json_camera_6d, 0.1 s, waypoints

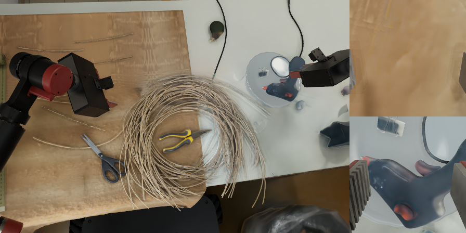R 364 -131 793, -32 -8 94, 86 -45 25, 43. L -187 -62 780, 29 10 95, 37 91 -21, 57. Camera 792, 15 -27 -95
{"right": {"position": [0.364, -0.131, 0.793], "rotation": [-0.403, -0.891, -0.207, 0.858, -0.447, 0.253], "gripper": 0.043}, "left": {"position": [-0.187, -0.062, 0.780], "rotation": [0.883, -0.410, -0.230, 0.367, 0.907, -0.208], "gripper": 0.057}}

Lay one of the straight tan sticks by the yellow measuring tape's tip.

{"right": {"position": [0.362, -0.128, 0.796], "rotation": [-0.405, -0.892, -0.200, 0.858, -0.446, 0.256], "gripper": 0.043}, "left": {"position": [-0.243, -0.078, 0.785], "rotation": [0.867, -0.424, -0.262, 0.384, 0.904, -0.189], "gripper": 0.056}}
